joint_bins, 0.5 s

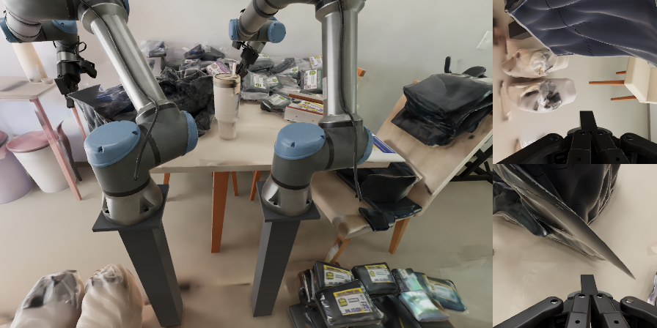R joints -80 -117 -87 -68 121 -90, 637 -102 163, -11 51 -86, 99 17 -3, 0. L joints -50 -134 -64 -119 111 119, 448 551 121, -75 -16 -64, -65 7 76, 0. Camera -474 -13 497, 80 -13 -59, -12 -99 6

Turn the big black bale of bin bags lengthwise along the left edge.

128 123 121 138 133 120 1 121 121 137 120 131 127 0
